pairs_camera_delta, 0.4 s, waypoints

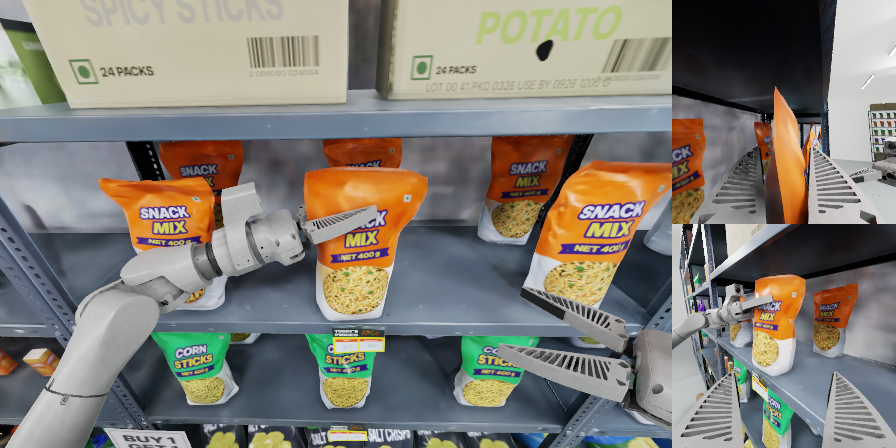R 255 133 378, -74 -19 65, 66 -39 64, 119. L 40 -34 458, 93 -35 13, 30 47 -83, 63. Base. Camera 420, -2 -87 -50

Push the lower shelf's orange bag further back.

R: position x=+0 y=+0 z=+0 rotation rx=+0.1 ry=+0.1 rz=-0.3 grip=+1 | L: position x=+0 y=+1 z=+1 rotation rx=-0.4 ry=-0.1 rz=+0.2 grip=+3 | base forward=+0 left=+0 turn_left=+0.0
